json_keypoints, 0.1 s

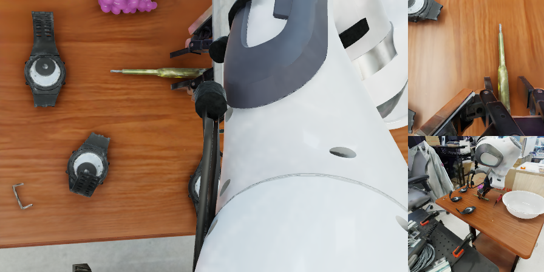R 611 27 19, -1 50 -86, 100 1 -1, 37. Camera 445 198 719, 11 -27 -96, -3 -96 27
{"arm": {"points": [612.0, -33.2, 122.1, 582.6, 27.2, 18.7, 639.1, 27.7, 18.4]}}

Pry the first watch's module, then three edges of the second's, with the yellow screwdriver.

{"arm": {"points": [612.7, -32.4, 121.4, 585.0, 27.8, 17.9, 637.8, 28.3, 17.6]}}
